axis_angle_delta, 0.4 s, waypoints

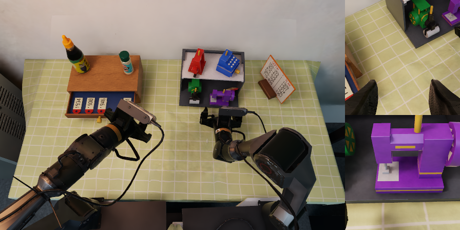R 365 -148 48, 86 -6 -51, -8 -100 -1, 99. L 259 125 238, 67 -36 -65, -53 -85 -7, 41. Camera -13 19 861, 40 2 -91, 2 -100 -1

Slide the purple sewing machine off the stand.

right position: 0.2 -0.2 0.4; rotation: -0.31 -0.81 -0.50 1.0; gripper: 9.9
left position: -0.1 7.0 0.0; rotation: -0.04 -0.14 0.99 11.7; gripper: 4.2
